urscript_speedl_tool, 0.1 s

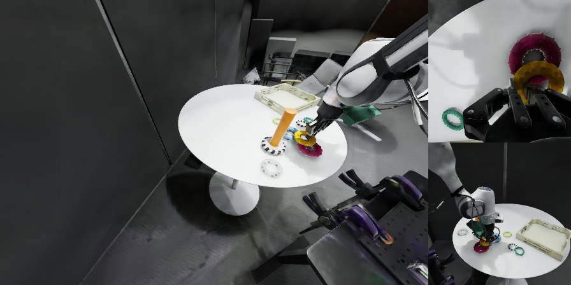R 441 395 420, 1 100 0, -93 1 -36, 18. Camera 437, 1 72 69, 100 -1 0

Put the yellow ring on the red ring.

speedl(in_tool([0.063, -0.002, -0.076, 0.00, 0.00, 0.00]), a=5)
rq_move(255)
